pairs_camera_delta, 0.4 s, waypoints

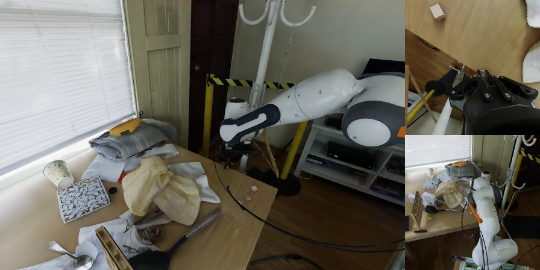R 123 153 971, -5 85 52, -100 -3 -5, 18. Camera 642, 5 -85 -52

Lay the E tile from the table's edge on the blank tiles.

position x=+4 y=-17 z=-15 rotation rx=+0.0 ry=-0.8 rz=-0.5 grip=-18
